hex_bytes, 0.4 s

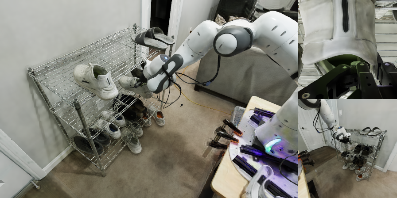R -52 718 865, -47 83 31, -57 -1 -82, 12. Camera 661, 3 70 72, 100 -4 0

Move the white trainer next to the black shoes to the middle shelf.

8027F77FE800800800FEC
